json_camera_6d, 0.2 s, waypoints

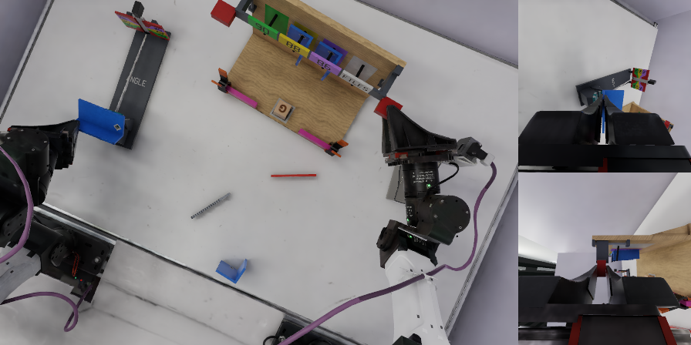R 231 -102 656, -8 -100 3, -1 3 100, 17. L -369 -92 747, -19 -68 71, 28 -73 -62, 5. Camera 865, 0 -3 -100
{"right": {"position": [0.231, -0.102, 0.656], "rotation": [0.997, -0.082, 0.008, -0.006, 0.034, 0.999], "gripper": 0.017}, "left": {"position": [-0.369, -0.092, 0.747], "rotation": [-0.941, -0.086, -0.328, 0.284, -0.731, -0.620], "gripper": 0.005}}

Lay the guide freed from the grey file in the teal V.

{"right": {"position": [0.231, -0.102, 0.655], "rotation": [0.997, -0.080, 0.000, 0.002, 0.032, 0.999], "gripper": 0.018}, "left": {"position": [-0.371, -0.104, 0.761], "rotation": [-0.954, -0.008, -0.300, 0.221, -0.695, -0.685], "gripper": 0.000}}
